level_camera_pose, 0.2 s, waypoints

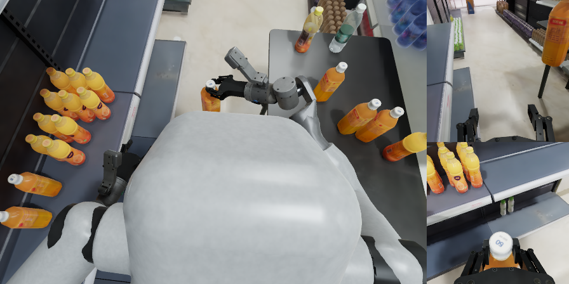R -5 647 461, -79 44 42, 47 0 88, 31. L -254 757 288, 30 25 92, 95 -1 -31, 71. Camera 894, 0 93 37, 100 0 0
R499662365421544542547500588031 L436689322530525592595499469071

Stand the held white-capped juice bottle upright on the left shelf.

R490661363416543534537500593000 L447686331549524584587500450072
